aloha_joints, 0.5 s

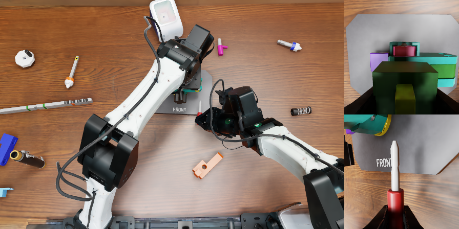R joints 20 92 39 -4 -29 42, 302 -49 56, 29 63 -72, -11 -73 -68, 13. L joints -33 123 109 -64 -8 -30, 406 9 119, 26 -1 -97, -6 -100 -1, 46. Camera 49 44 896, 31 -1 -95, -2 -100 0
[-0.572, 2.138, 1.903, -1.113, -0.136, -0.521, 0.46, 0.350, 1.599, 0.686, -0.077, -0.512, 0.735, 0.14]

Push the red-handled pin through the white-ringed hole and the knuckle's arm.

[-0.572, 2.138, 1.903, -1.113, -0.136, -0.521, 0.00, 0.343, 1.585, 0.727, -0.068, -0.524, 0.731, 0.00]
